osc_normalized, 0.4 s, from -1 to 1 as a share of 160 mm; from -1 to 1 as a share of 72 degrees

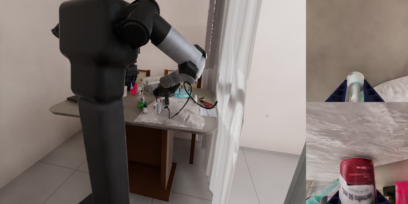R 463 18 37, 47 55 -69, -76 65 0, 35. L 335 159 124, 2 4 -100, 96 -26 1, 21. Camera -519 -638 442, 76 55 -35, 59 -81 0

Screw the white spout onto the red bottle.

[0.000, 0.000, 0.000, 0.000, 0.000, 0.000, 1.00, 0.239, -0.166, -0.015, -0.019, -0.003, 0.157, 1.00]
